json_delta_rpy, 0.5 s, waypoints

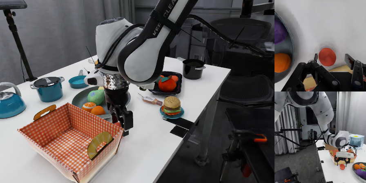R 594 -82 40, 0 1 -100, -64 77 0, 74. Camera 464 398 458, 12 -86 -49, -99 -13 -3

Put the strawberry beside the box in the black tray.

{"arm": {"position": {"x": 11.3, "y": -1.5, "z": -21.8}, "rotation": {"roll": 1.1, "pitch": -0.6, "yaw": 1.1}}}
